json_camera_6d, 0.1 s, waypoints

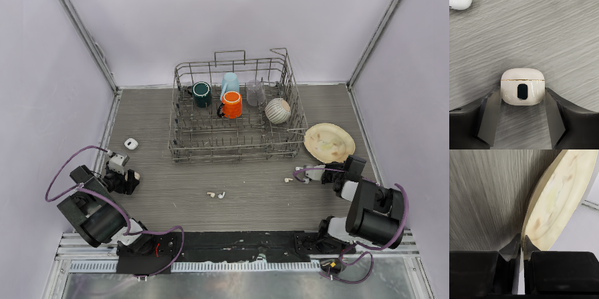R 432 58 1020, -6 -32 95, -3 -95 -32, 4. L -370 113 1009, 35 -34 88, 91 33 -24, 54. Camera 941, -3 -51 -86
{"right": {"position": [0.432, 0.058, 1.020], "rotation": [-0.997, 0.051, -0.050, -0.033, -0.947, -0.318], "gripper": 0.004}, "left": {"position": [-0.370, 0.113, 1.009], "rotation": [0.208, -0.883, -0.420, 0.915, 0.328, -0.237], "gripper": 0.054}}

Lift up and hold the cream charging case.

{"right": {"position": [0.436, 0.058, 1.021], "rotation": [-0.998, 0.051, -0.042, -0.034, -0.943, -0.330], "gripper": 0.000}, "left": {"position": [-0.370, 0.114, 1.009], "rotation": [0.204, -0.885, -0.417, 0.916, 0.323, -0.237], "gripper": 0.043}}
